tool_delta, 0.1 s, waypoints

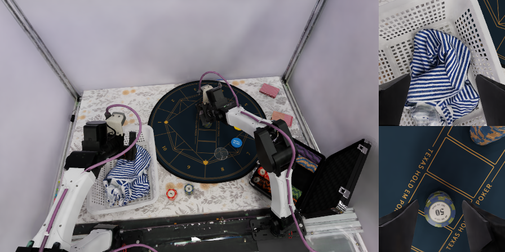R 64 869 608, -31 74 60, 89 1 45, 60. L -265 745 384, 16 71 69, 98 -3 -19, 88. Camera 930, -2 84 54, 100 2 0

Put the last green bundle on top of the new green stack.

R516500479501498500501 L500500500500500500501
